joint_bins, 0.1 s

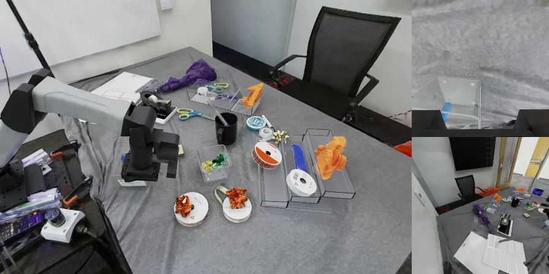R joints -38 141 117 -81 -8 -3, 305 -207 73, -11 27 -96, -59 -79 -15, 30. Camera 269 -727 623, 40 63 -67, 81 -58 -6

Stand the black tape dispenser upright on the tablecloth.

132 117 120 134 126 136 104
